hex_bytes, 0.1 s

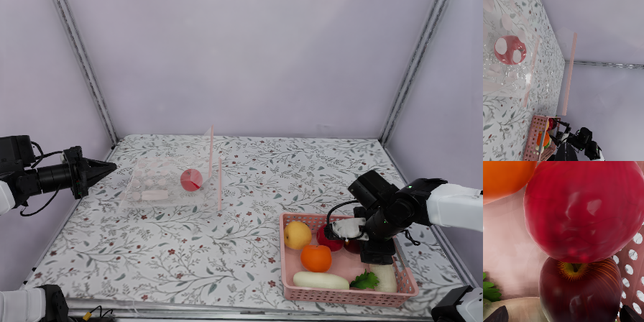R 306 599 385, 2 96 29, 9 -29 95, 86. L -327 429 490, 76 25 60, 18 -97 17, 0. Camera 668, -1 64 76, 100 1 0

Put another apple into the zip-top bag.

8007FF82380D7F27F90B1800800800800800800FFF
